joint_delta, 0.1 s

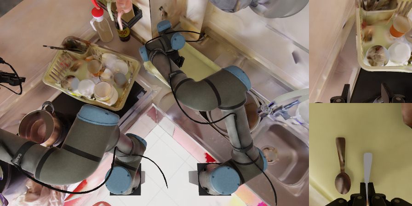R joints -62 -137 -68 -97 89 -3, 606 -61 20, -43 -26 -86, 52 -85 0, 6. L joints -21 -98 -79 -92 66 90, 425 658 375, 39 -16 -91, -38 -93 0, 49. Camera 32 32 1218, 30 4 -95, 0 -100 -4

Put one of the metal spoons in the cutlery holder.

R500507503491500500494
